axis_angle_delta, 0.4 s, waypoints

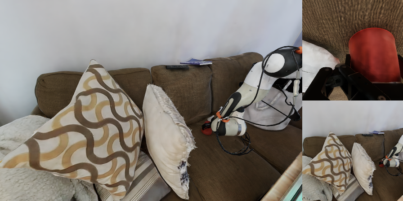R 563 -131 36, 42 -12 -90, 26 96 -1, 71. Camera 138 671 791, 69 -45 -56, -51 -86 6

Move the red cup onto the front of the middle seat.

position: -0.2 0.1 1.2; rotation: 0.28 0.94 0.20 2.0; gripper: 3.1
